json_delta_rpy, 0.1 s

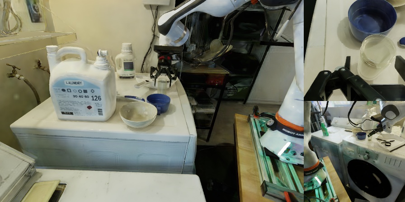R 558 39 194, -23 69 -68, 95 32 0, 73. Camera 323 689 479, 36 -80 -48, -90 -42 3

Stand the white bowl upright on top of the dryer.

{"arm": {"position": {"x": -2.4, "y": 6.6, "z": 17.3}, "rotation": {"roll": -2.4, "pitch": -1.7, "yaw": -0.9}, "grip": 0.89}}
